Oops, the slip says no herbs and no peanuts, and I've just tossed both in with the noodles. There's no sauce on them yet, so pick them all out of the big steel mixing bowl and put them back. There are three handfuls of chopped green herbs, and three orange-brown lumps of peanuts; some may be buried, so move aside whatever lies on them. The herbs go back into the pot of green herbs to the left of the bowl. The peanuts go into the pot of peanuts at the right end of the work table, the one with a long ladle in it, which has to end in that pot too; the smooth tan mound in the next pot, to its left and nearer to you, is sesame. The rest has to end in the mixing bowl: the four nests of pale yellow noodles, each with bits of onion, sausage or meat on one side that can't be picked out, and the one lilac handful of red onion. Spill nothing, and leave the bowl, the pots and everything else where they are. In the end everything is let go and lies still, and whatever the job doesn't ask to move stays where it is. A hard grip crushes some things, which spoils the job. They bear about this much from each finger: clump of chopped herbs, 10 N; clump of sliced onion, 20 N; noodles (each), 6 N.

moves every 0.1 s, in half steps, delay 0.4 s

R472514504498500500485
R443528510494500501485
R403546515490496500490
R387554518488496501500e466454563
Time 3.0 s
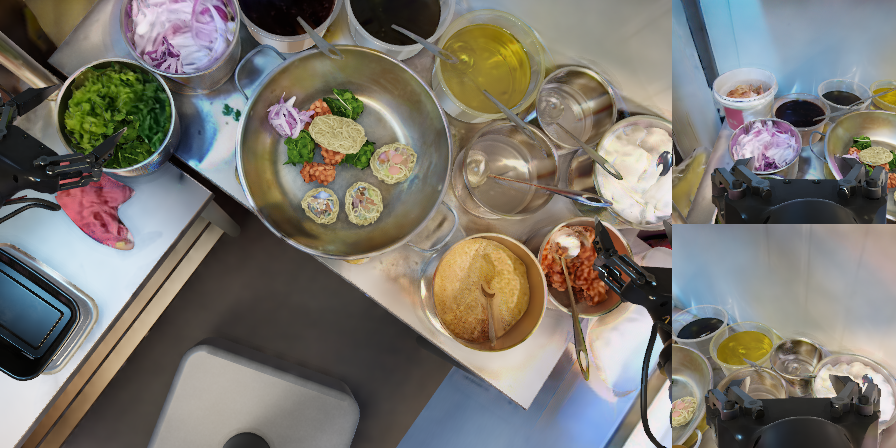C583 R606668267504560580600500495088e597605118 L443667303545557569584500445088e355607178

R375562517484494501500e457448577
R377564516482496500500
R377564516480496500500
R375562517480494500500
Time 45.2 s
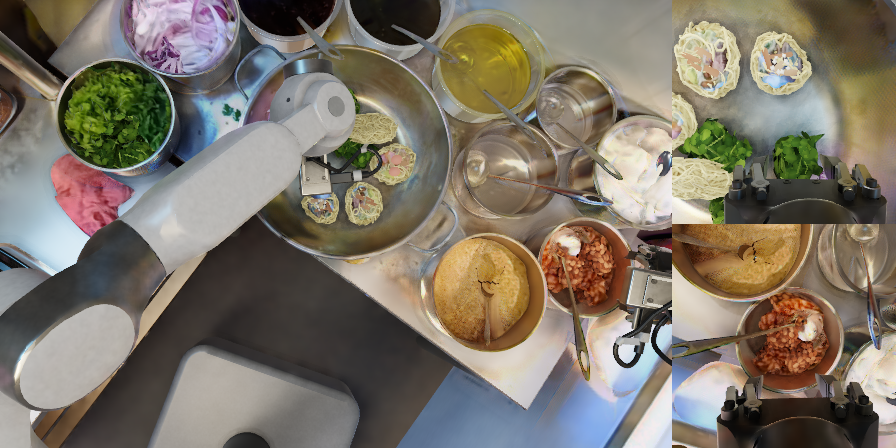C583 R622698247516598508515489598059e584599156 L510737305500599511401501489057e446625239

hold
L502500500500500500495
L502500500500500500495
L500500500500500500495
L500500500500500500495
L500500500500500500495
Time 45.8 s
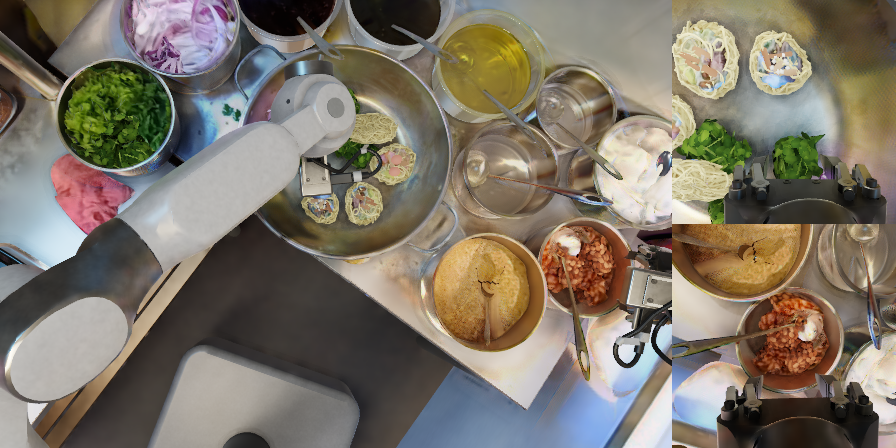C583 R622698247516598508515489598059e584599156 L510737305500599511401502489057e445627239

L500500500500500500495
L500500500500500500495
L500500500500500500495
L500500500500500500495
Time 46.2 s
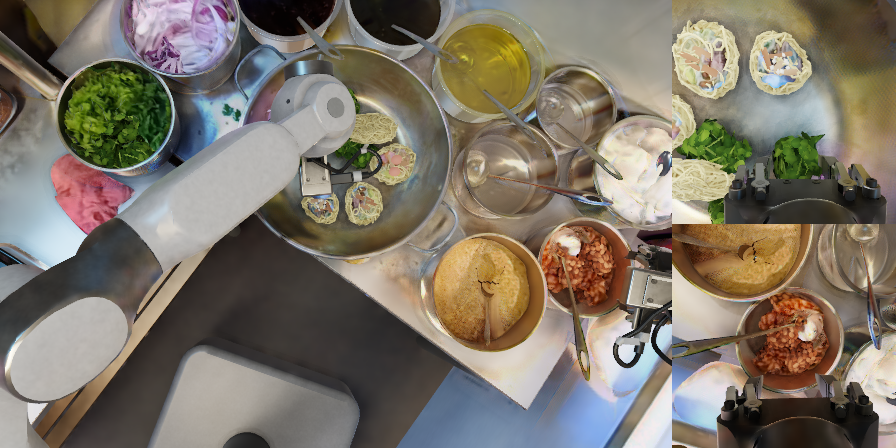C583 R622698247516598508515489598059e584599156 L510737305501599511401502489050e445627239

L500500500500500500495
L500500500500500500495
L500500500500500500495
L500500500500500500495
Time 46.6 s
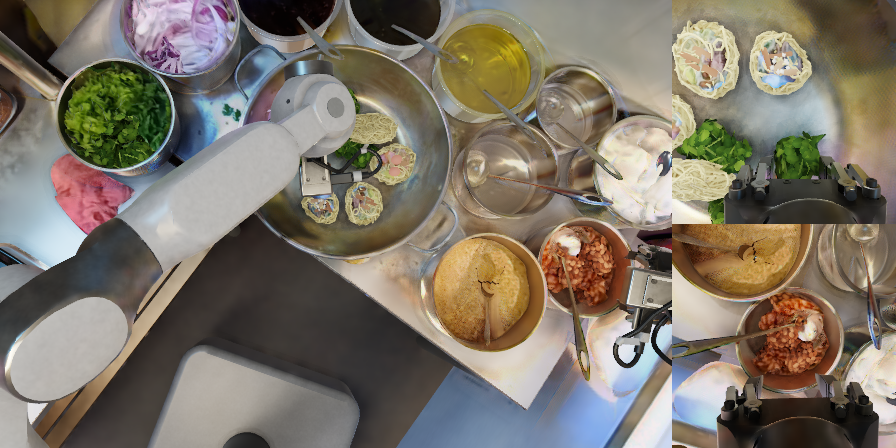C583 R622698247516598508515489598059e584599156 L510737305501599511401502489043e445627239

L500500500500500500495
L500500500500500500508
hold
hold
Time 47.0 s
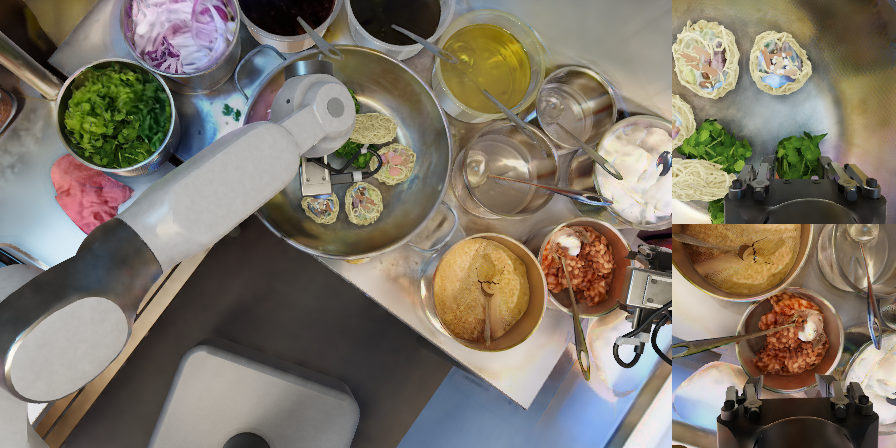C583 R622698247516598508515489598059e584599156 L510737305501599511401502489041e445627239

hold
hold
hold
L500498500
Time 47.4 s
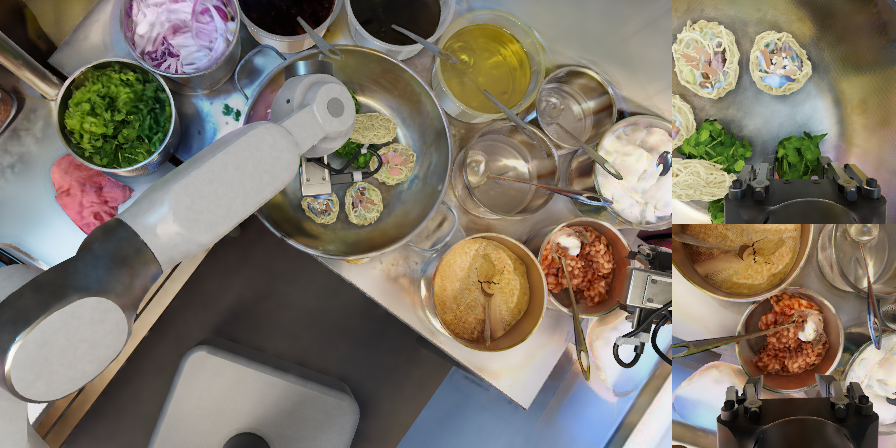C583 R622698247516598508515489598059e584599156 L510737305501599510401502489040e444628240

L500496500
L500494500e481514508
L500490500e477516509
L503490497
L502486498
L500484498
L498476500e484500503
L498470500e482500504
L502464500
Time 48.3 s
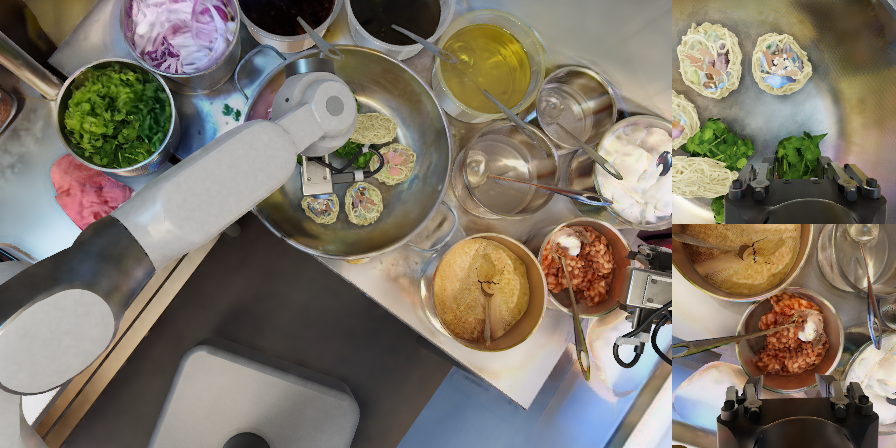C583 R622698247516598508515489598059e584599156 L510735305500599510401502489040e442629241

L502460500
L500452500
L500448500
L500466500
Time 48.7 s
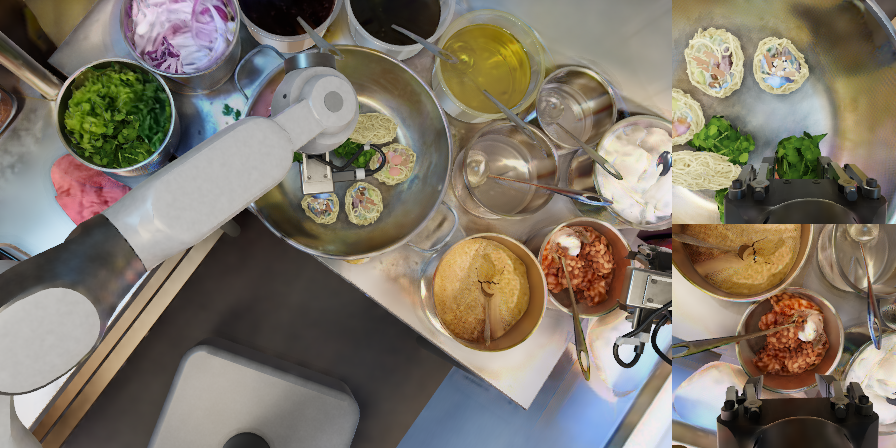C583 R622698247516598508515489598059e584599156 L510730304500599510401501489040e440628241

L500488502
hold
hold
hold
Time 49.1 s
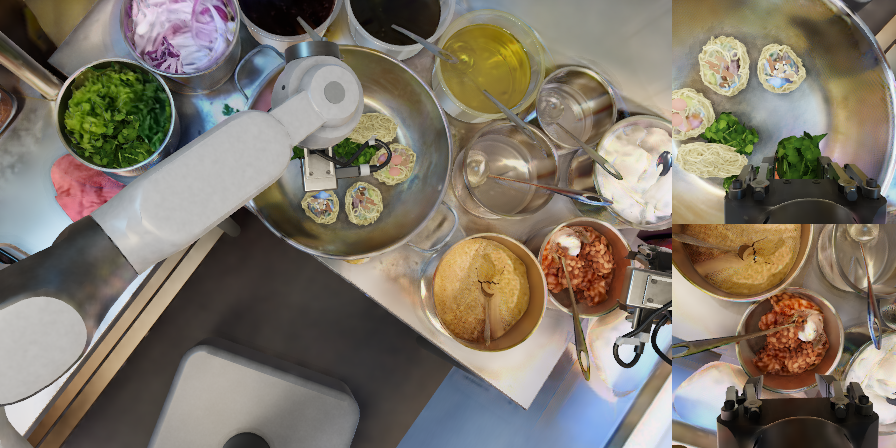C583 R622698247516598508515489598059e584599156 L510722304500599511401502489040e440625240

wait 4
L500476498500502500500
L500454498502504500500
L471436500505508497500
L442436496505512497500
L401458495507514496500
L379480491510518498500
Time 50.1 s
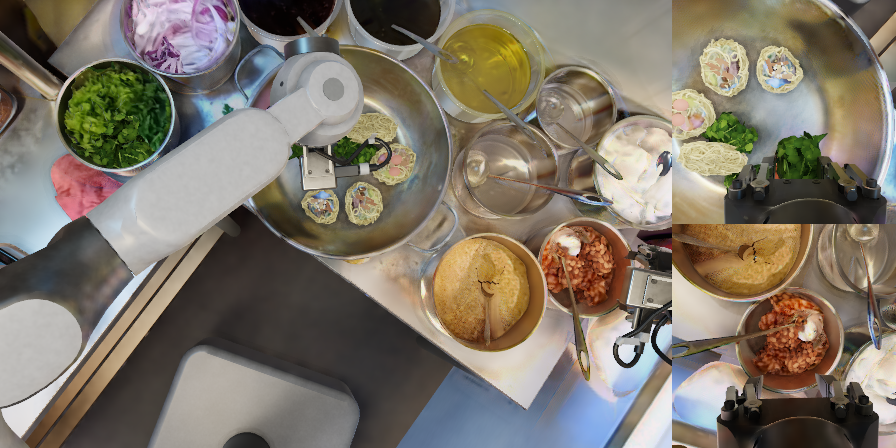C583 R622698247516598508515489598059e584599156 L510717304500599511401502490040e436622239

L364498486508520498500e363466464
L370500485508520498500e368478457
L366500488510520500500
L370500487510520498500
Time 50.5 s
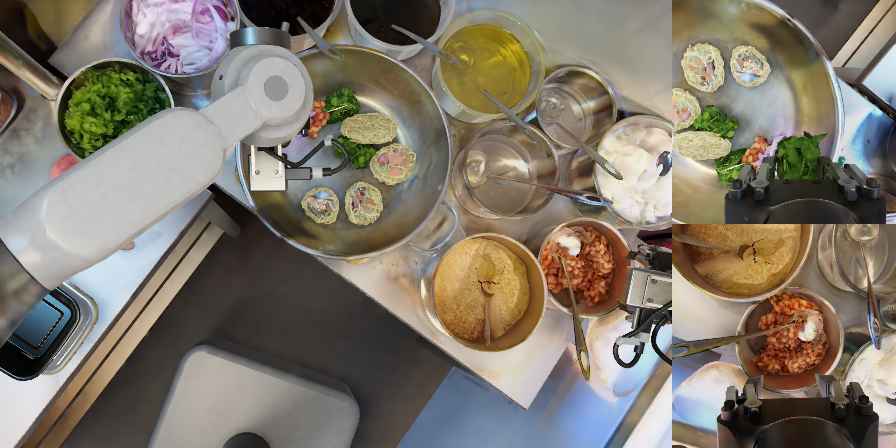C583 R622698247516598508515489598059e584599156 L491708304504598517400504500040e418614235

L378506485507516496500
L387510488507514496500e413490437
L408528489506510499500e447476446
L416540492505508503500
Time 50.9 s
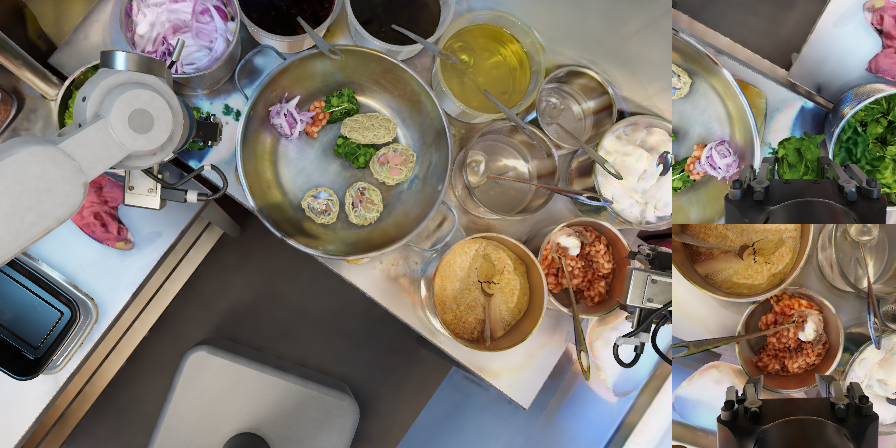C583 R622698247516598508515489598059e584599156 L464708303508597523401504516040e392612226

L451556492
L478560493
L497550495e514494509
L499540496e522484507
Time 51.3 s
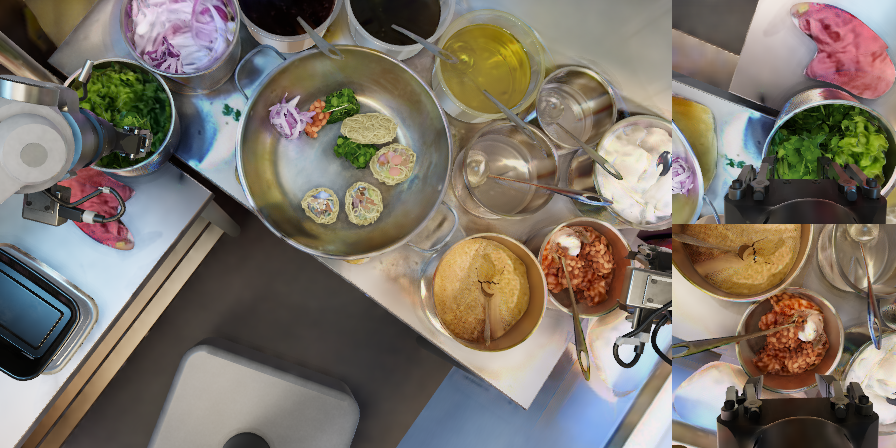C583 R622698247516598508515489598059e584599156 L444713302511595528403504524040e377613218

L498518498
L500506500
hold
hold
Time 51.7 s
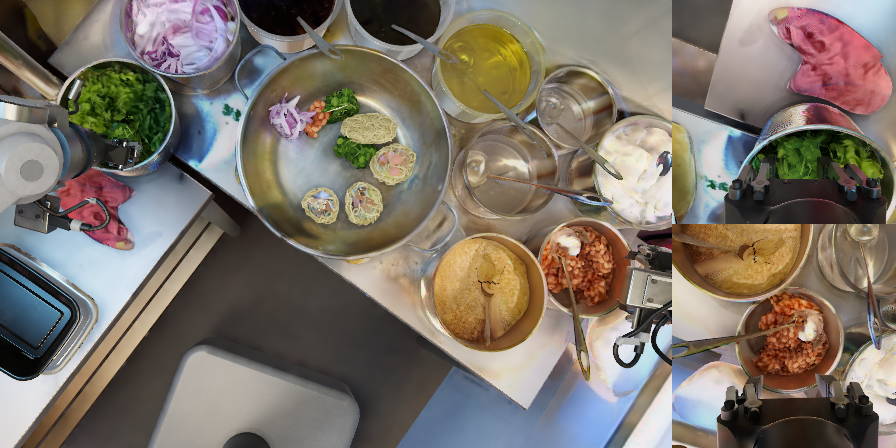C583 R622698247516598508515489598059e584599156 L442722301512596527403505525040e375614217

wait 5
R472502514504508501487 L498500498500500500514
R446504526507516503487 L498502498500500500511
R411504544519524504491 L498500498500500500507
R395506553533532503500 Le516476499
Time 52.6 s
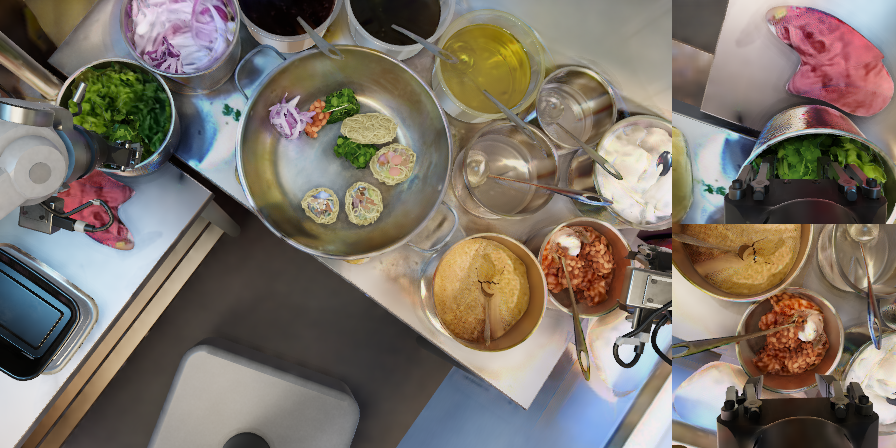C583 R622698247516598508515489598059e583599156 L441724301511596527403505525040e377613218

R378510551533538509500 L496472491e515458484
R375514546530540514500 L492442483
R378510551526544517500e485494517 L495414485506500499500
R377514547521546522500e469488535 L495400487514498499500
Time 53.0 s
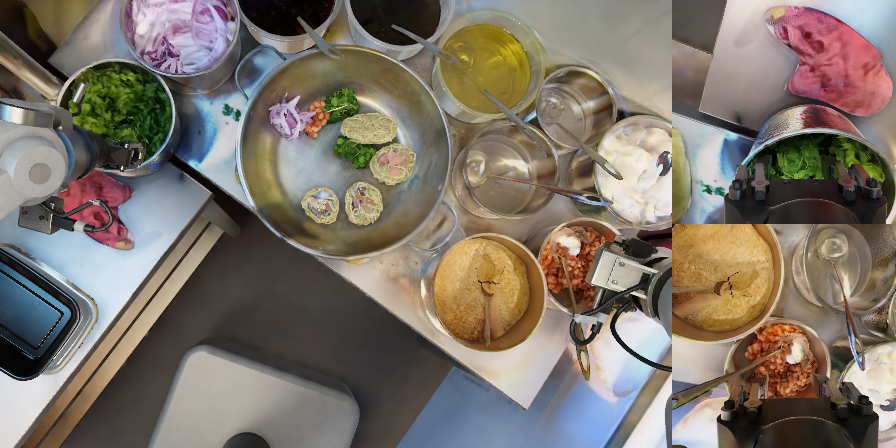C583 R610699254517597517531478592047e582597156 L441724301511596527403505525051e377612217

R386512549519546522500 L497408488516498497500e491448439
R392512548520546524500 L502422489514500497500e502446444
R398512547520546524500e442482545 L493458495509500502500
R395512545518546525500e444488545 L498486498
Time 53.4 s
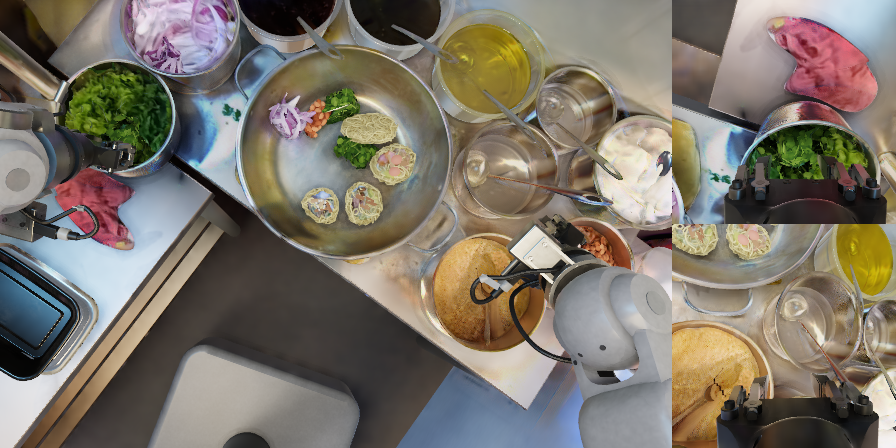C583 R582700267514593535567465566047e579595158 L439709298511594531403503524051e376604210

R394512548518546527500
R392510550519546529500 Le521476493
R388512549517544531500 Le527470492
R382512552517542531500 L496498499
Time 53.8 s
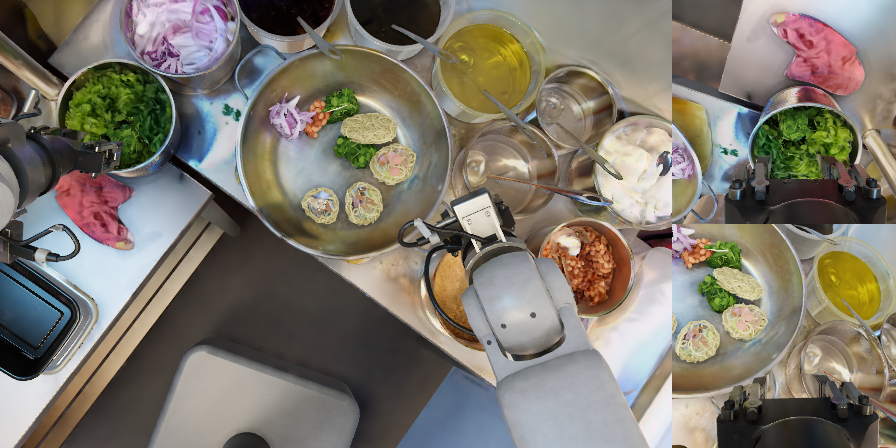C583 R562702276510589544589472537047e570592166 L440699297512592537403503524051e375597202

R386512558509540531500
R386514558501538533500e560654579
R401524562499534533500e550674581 Le529470494
R415540561495530532500 Le535466492
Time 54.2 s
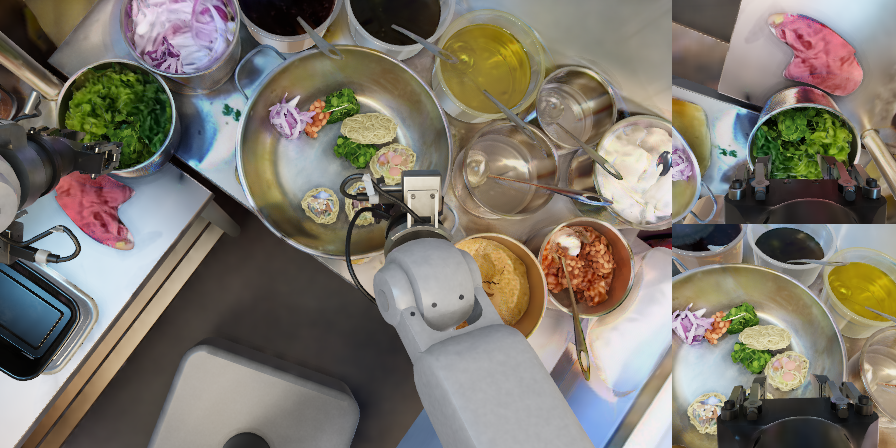C583 R536705288507584554600495496047e564599178 L439699297511592537403502524051e378594201

R454546553498522519500 L494498501
R485546542503516512500
R505528523503510505500e506552511
R504510507e511538504 Le520484496
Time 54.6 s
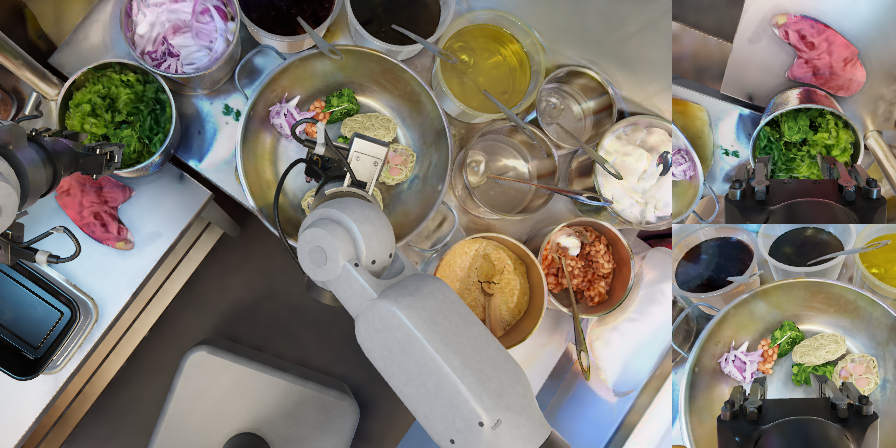C583 R517709298503585552596512474047e567619190 L440699297512592537403503524051e380592201

Le520484496
hold
hold
hold
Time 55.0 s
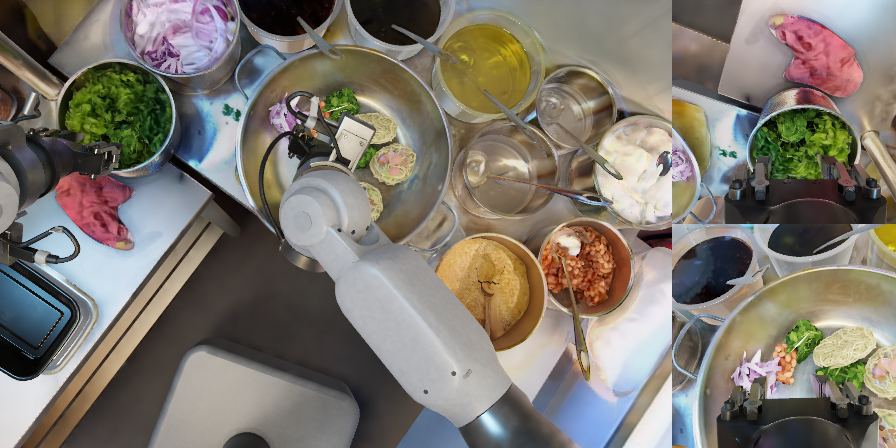C583 R513717304501585552592520465047e564632196 L440699297512592537403503524051e382591201

hold
hold
hold
hold
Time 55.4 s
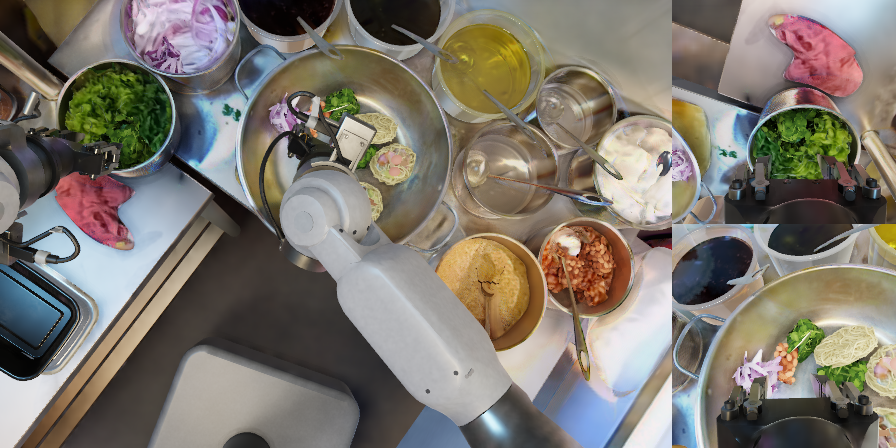C583 R513717305501585552592520465047e565633196 L440699297512592537403502524051e383589200

hold
R501526514
R502550528
R500564531e486566519
R501560533e487574517
R498554527
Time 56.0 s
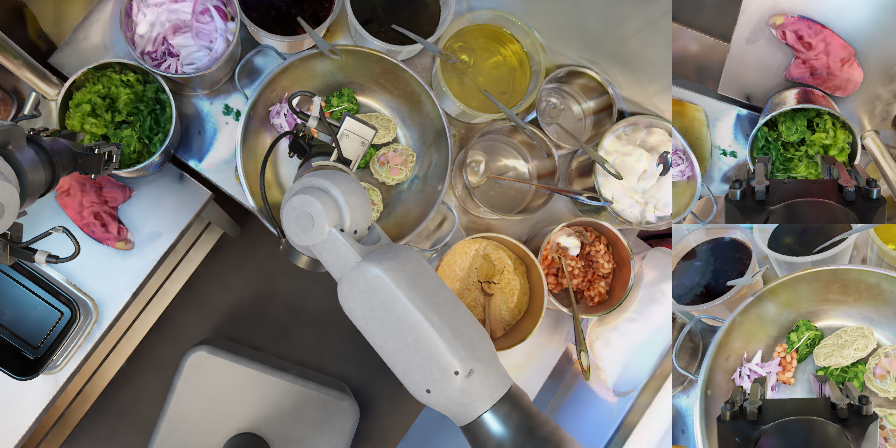C583 R513717306501585553592520465047e564636197 L440699297512592537403502524051e384589200

R495542526
R498530521
R499526515e493546504
R497514507e500538500
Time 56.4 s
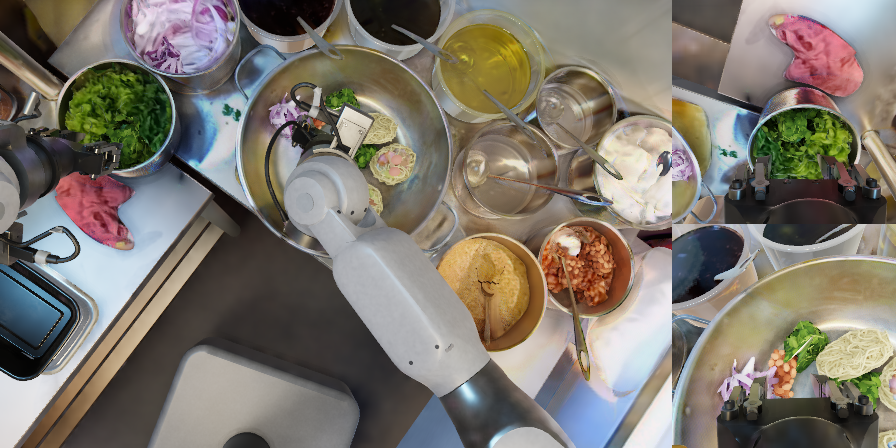C583 R514730312502585552592520465047e562646200 L440699297512592537403502524051e384589200

R492508500
R489502498
R489500498
R489500498
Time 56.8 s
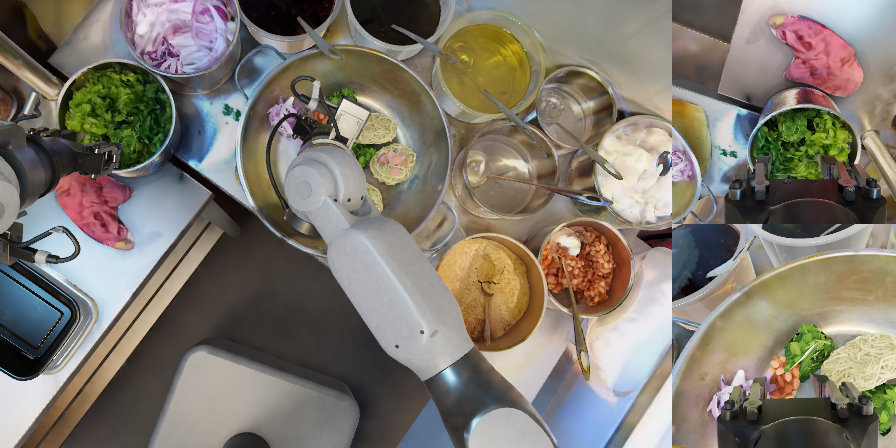C583 R515734315503585553592519465046e559651202 L440699297512592537403502524051e384589200

R492500500
R492500500
R492500500
R494500499
R496500499
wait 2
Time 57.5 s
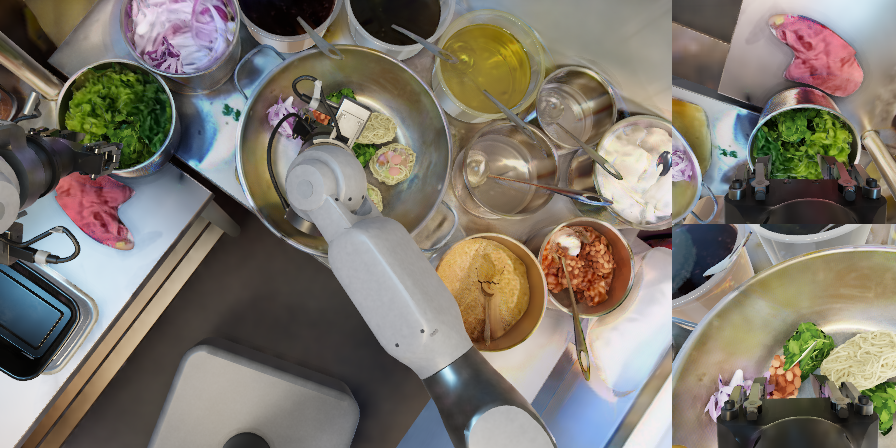C583 R514734315502585552592519465046e559653202 L440699297512592537403502524051e384589200

R498500500500498500494
R500500500500498500494
R502500500500500500488
R504500499500500500488
R506500501500500500488
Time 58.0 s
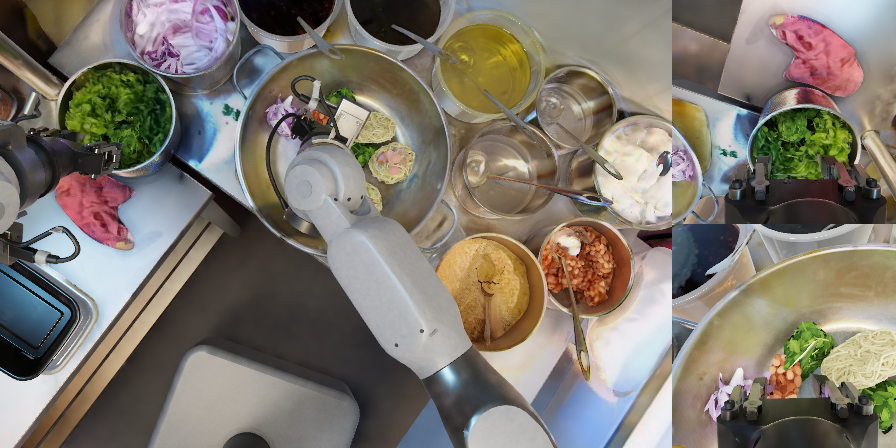C583 R514734315501585552592520465045e559653202 L440699297512592537403502524051e384589200

R506500501500500500488
R506500501500500498488
R504500501500500498488
R504500501500500500494
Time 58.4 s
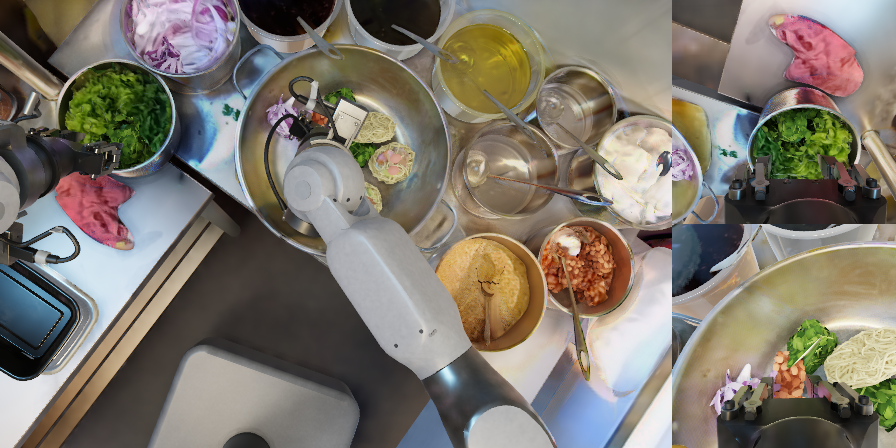C583 R513734315500585552592520466030e559653202 L440699297512592537403502524051e384589200

R502500502500500500494
R502500502500500500494
R502500500500500500504
hold
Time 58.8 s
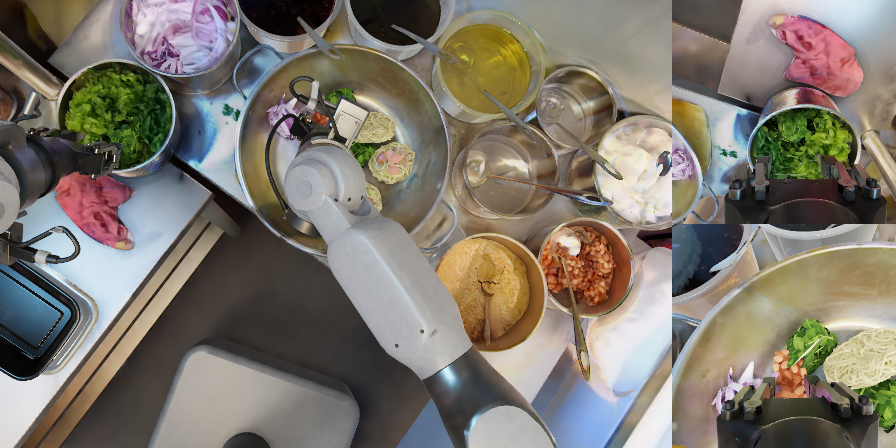C583 R513735315500585552592520466029e559653202 L440699297512592537403502524051e384589200

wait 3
R500492498
R500484498
R499468494
R498454492
R498444490e515494493
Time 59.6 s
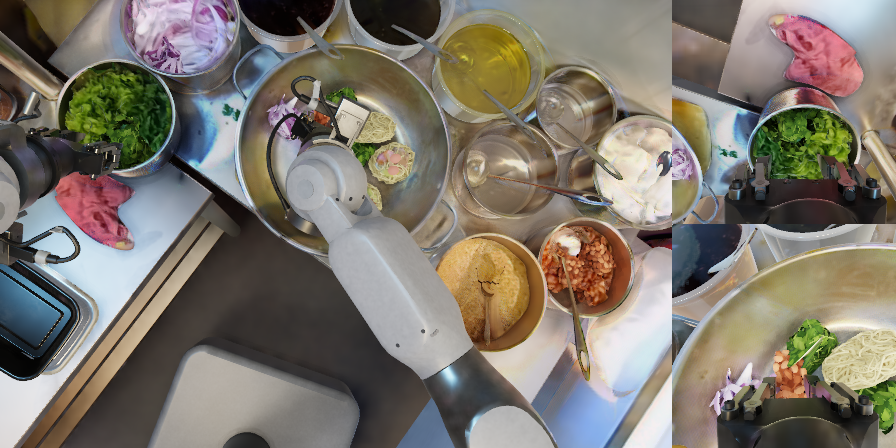C583 R514734315501585552592520466029e560652201 L440699297512592537403502524051e384589200

R496442489e515498493
R492452490
R494460491
R497474497
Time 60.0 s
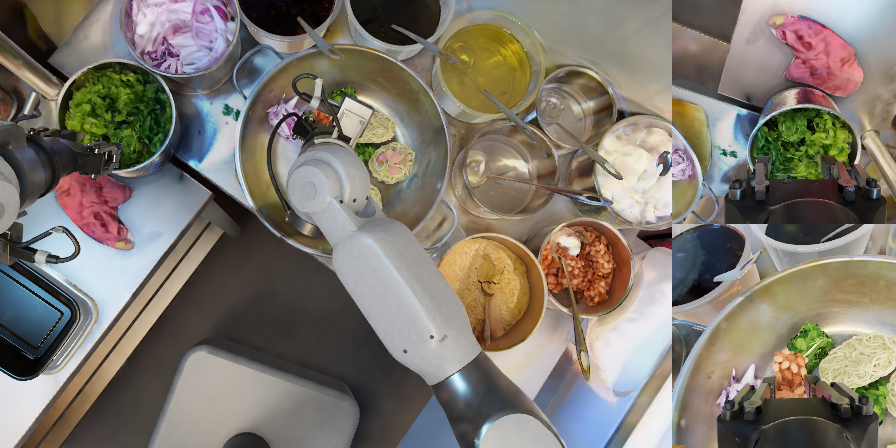C583 R514726313501585552592519466029e561650201 L440699297512592537403502524051e384589200

R498490498
Re500510500
hold
hold
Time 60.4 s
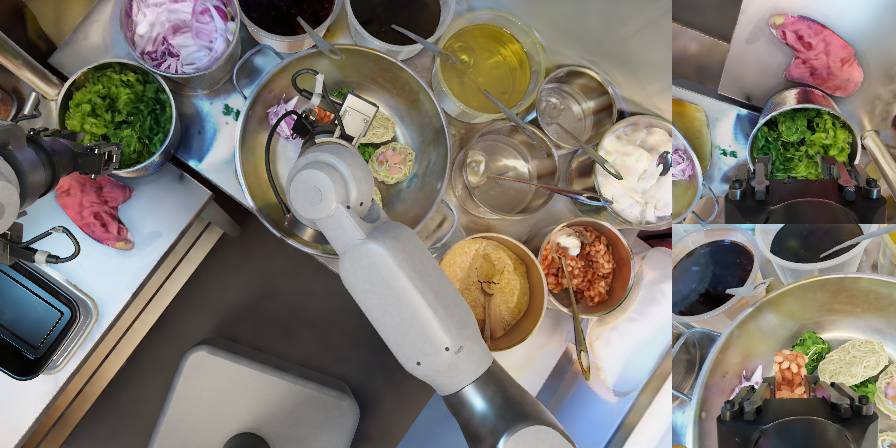C583 R514719312501585552592520466029e563649200 L440699297512592537403502524051e384589200

hold
hold
hold
hold
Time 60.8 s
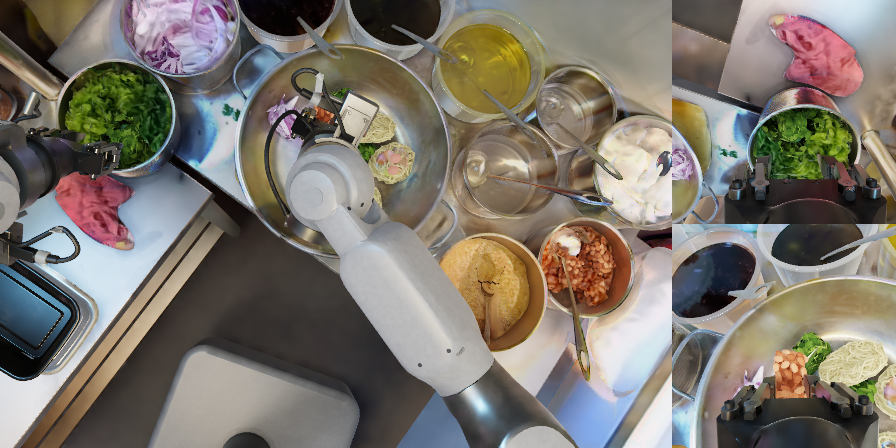C583 R514719312501585552592520466029e564649199 L440699297512592537403502524051e384589200

R501476496500498498500
R502452491499496496500
R518426478503492495500
R535418464507488492500
R574442447508484488500
R595466437507480486500e598484422
R609490429499480486500
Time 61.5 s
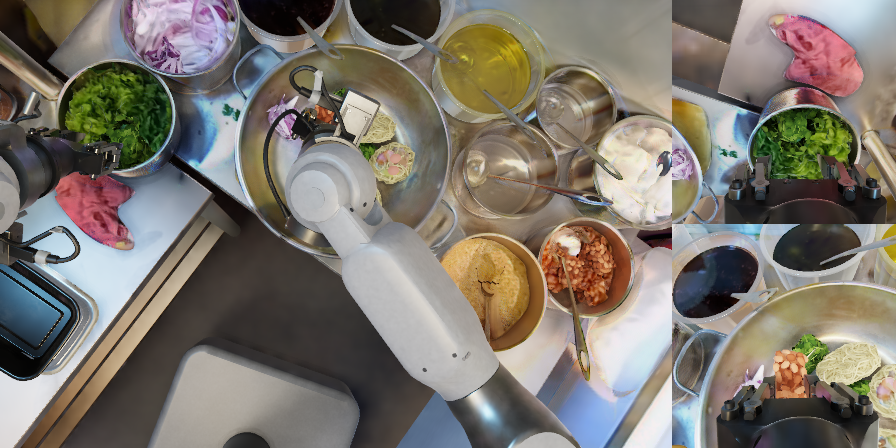C583 R515711309501585552593518469029e568646196 L440699297512592537403502524051e384589200

R608498430491478488500
R610500433489476488500e543382413
R617498436490476490500e493292411
R636492428486474485500e439264419
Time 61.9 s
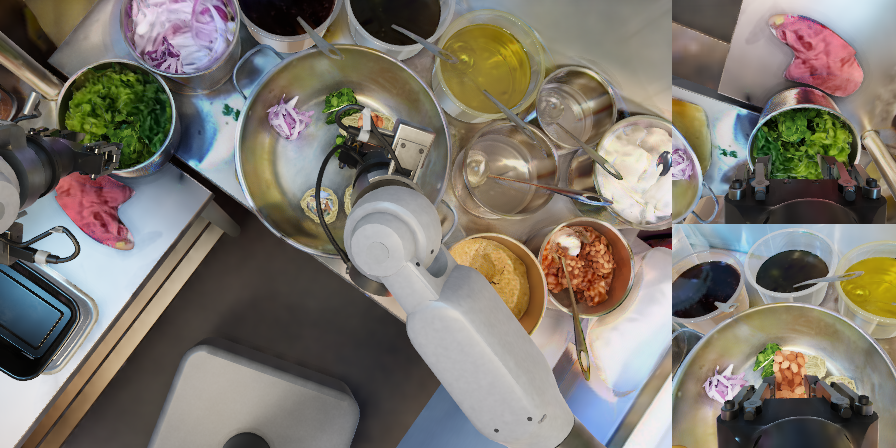C583 R535703297502584555598510481029e582637183 L440699297512592537403502524051e384589200

R659490423486476483500e420302431
R666492415484476483500e430362443
R664490417486476485500e465422450
R648492427489480488500
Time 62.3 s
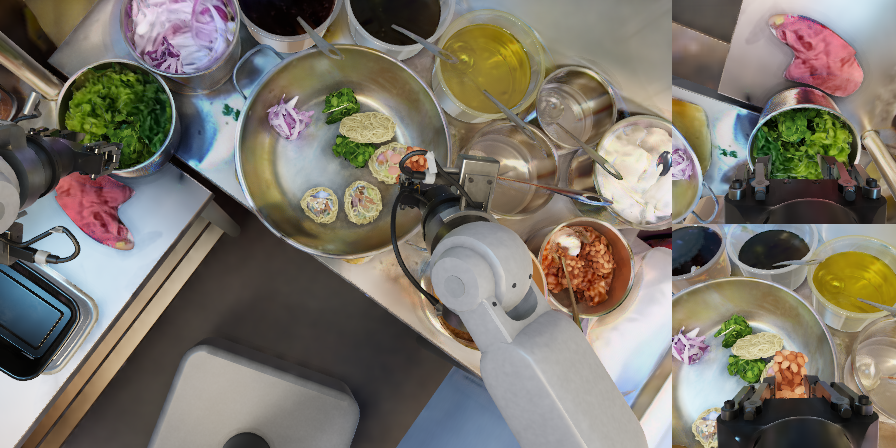C583 R553704285497587549600504500029e586616169 L440699297512592537403502524051e384589200

R629496435490480492500
R620502439487482495500e500494490
R613506445483484498500e481490516
R597526456481486496500
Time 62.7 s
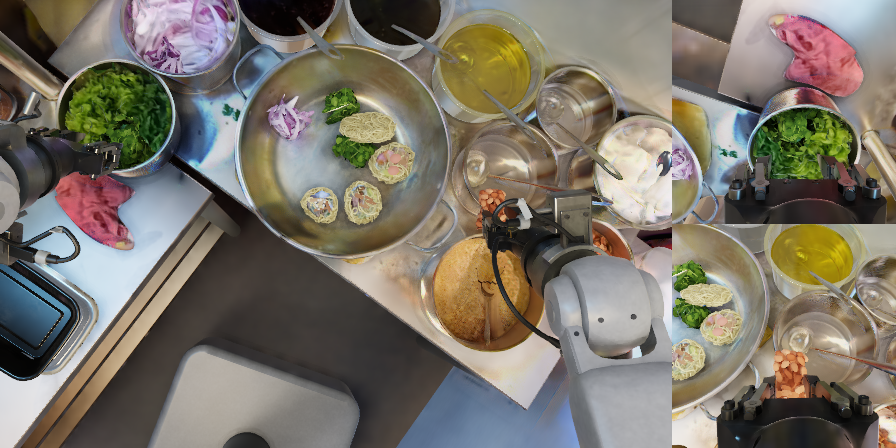C583 R582703269498592539598494519028e578595159 L440699297512592537403502524051e384589200

R579546467481490498500
R541560481486496501500e487526554
R522560497e482520549
R508550500
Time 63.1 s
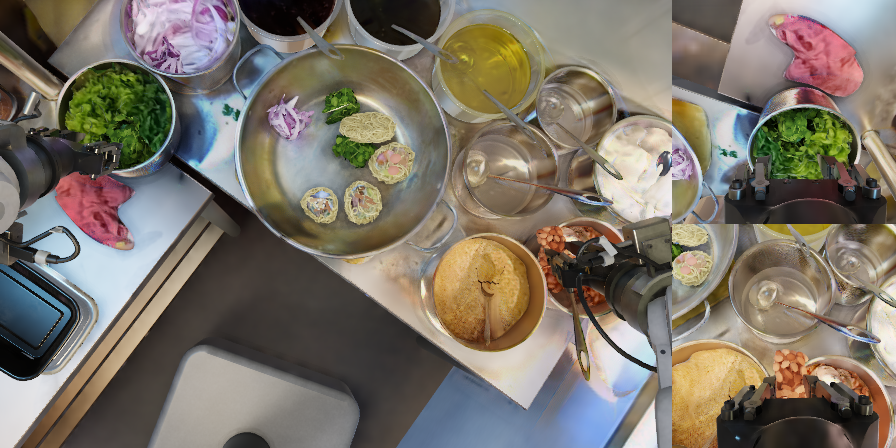C583 R604706257495596527594496533028e578596159 L440699297512592537403502524051e384589200

R507540496
R502518502
R500506500e490500510
Re488496511
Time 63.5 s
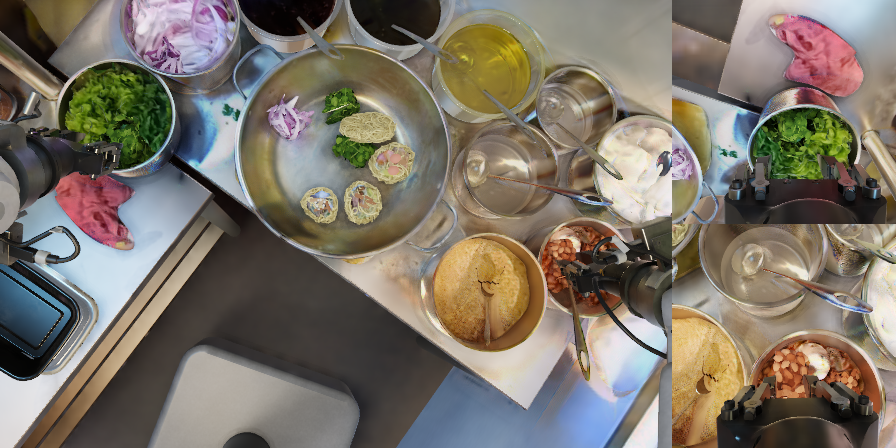C583 R609716254493598521594499535028e577600167 L440699297512592537403502524051e384589200

hold
hold
hold
hold
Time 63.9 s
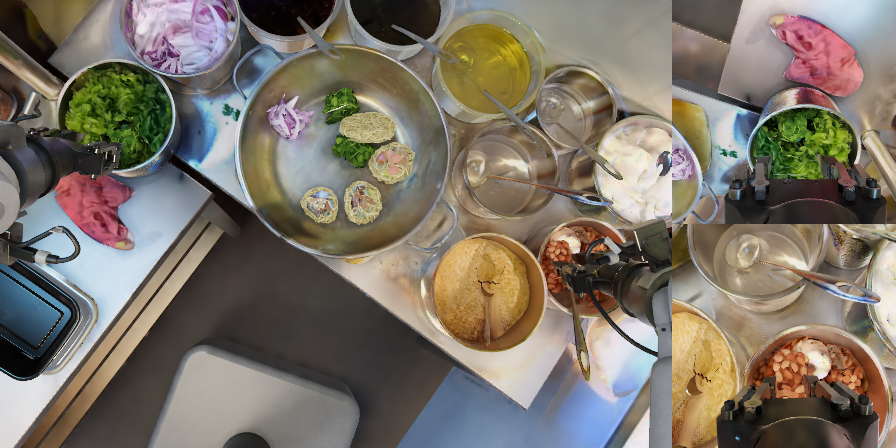C583 R610720254494598521594498535028e577601169 L440699297512592537403502524051e384589200

R500498502500498500514 L530504506498498498518
R500500500500498500511 L558510512498494498518
R504500499500500500508 L592514519500490498513
Re481494514 L611518521500486498500e618480546
R503472495e473478506 L624520522498482498500e633486549
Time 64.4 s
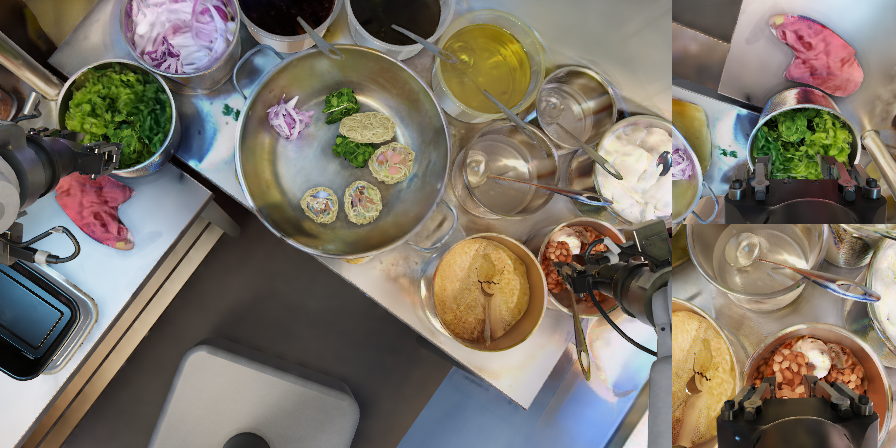C583 R609720254493598521594499535030e576601169 L441699297512592537403504523055e388588202

R506442489 L624522524498480498500
R506414489507502494500 L628522525498480498500
R504404489510502492500 L628522523500478498500
R498412490511500494500e464442459 L631520527499478496500
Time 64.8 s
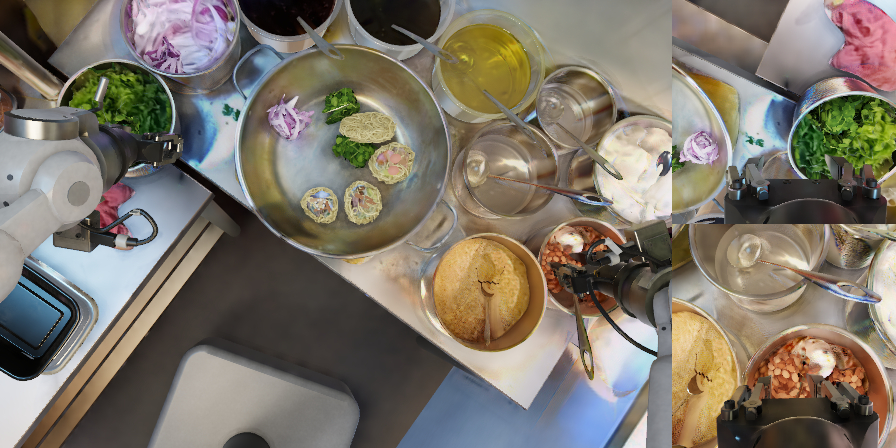C583 R609719253493598520593499536038e574598169 L463702302510592537401506511068e406586210

R500426492511500494500e464452465 L628520525499480496500e584554549
R500462492507500496500 L629518529501480496500e577566551
R499490496 L636522522498480492500
R497504497 L625522522499482494500
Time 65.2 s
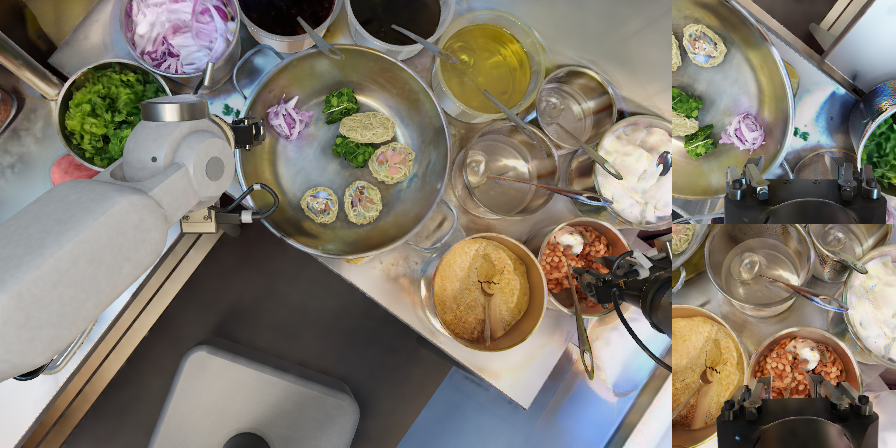C583 R611702252497597525594494535038e570591163 L485705307506593537400508496068e427589218

Re488498511 L612522525499486496500
Re486498511 L579528526502490498500e548578533
R497504497 L552534523502492498500e522576536
R498504498 L526526509497496497500
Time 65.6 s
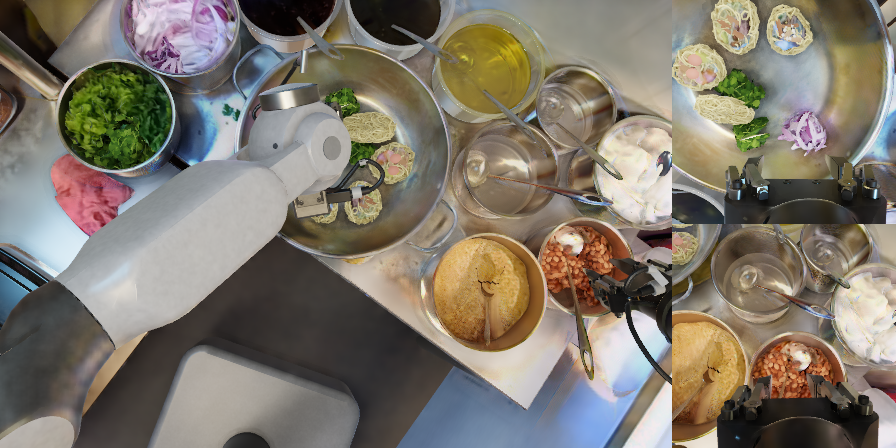C583 R611695251500596529593489535038e566585159 L513710312503593537403511479068e446603227

L509508504
hold
hold
hold
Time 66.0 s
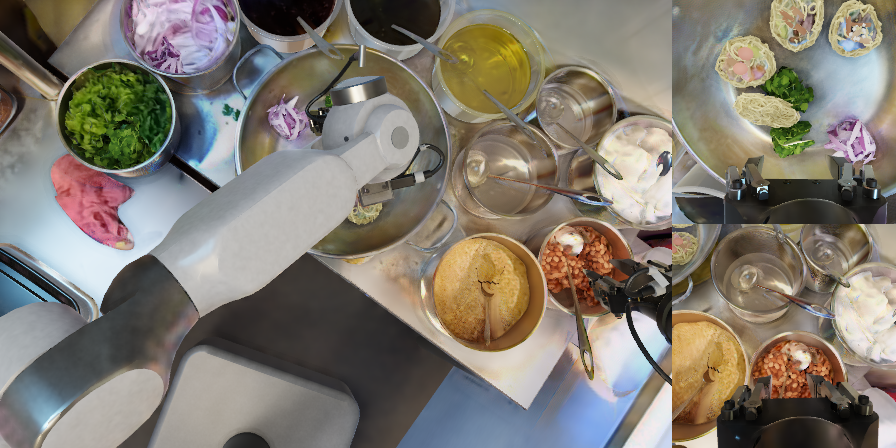C583 R611695251500596529593490534038e565585160 L524715316501593538404512474068e455614231

hold
hold
L502530510501506504500
L502558520499512506500
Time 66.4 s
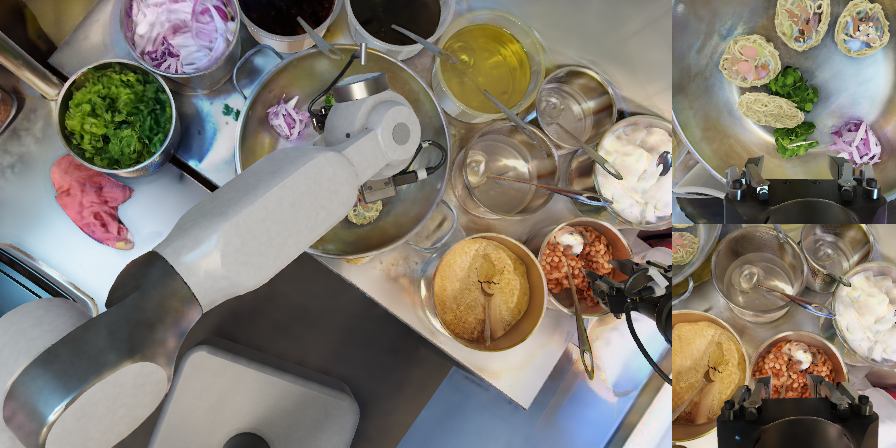C583 R611695251499596529593490534038e565585160 L525715317502593538404513474068e456617232

L502574520497510505500
L503570522498506502500
L504558520
L503552516
L503538514
L502528510
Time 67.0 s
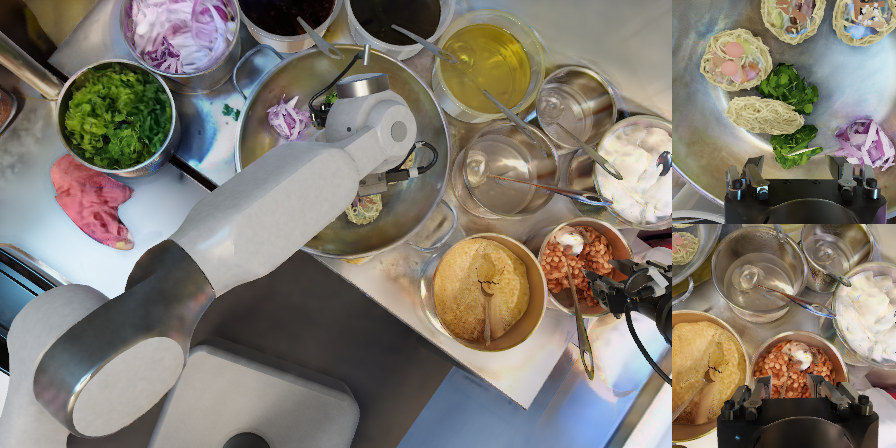C583 R611695251499596529593490534038e565585160 L525727321501593538402508481068e458626235

L503514505
L500506502
hold
hold
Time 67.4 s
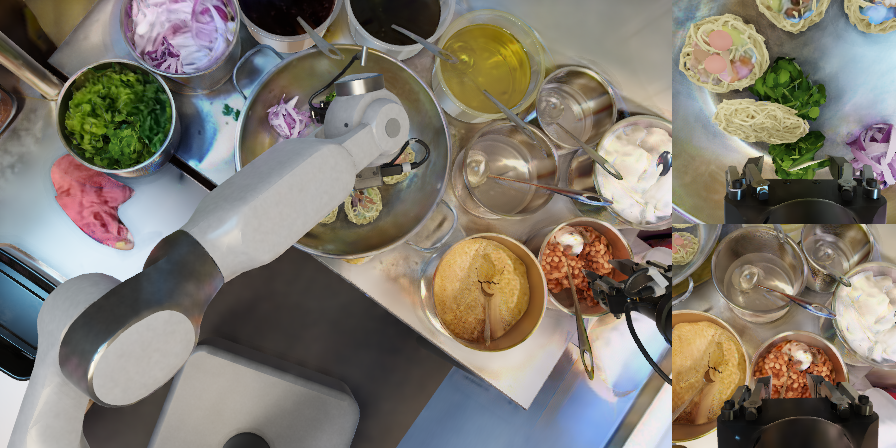C583 R611695251499596529593490534038e565585160 L526735324501593538402508482068e458635237

hold
L500500500500500500495
L500500500500500500495
L500500500500500500495
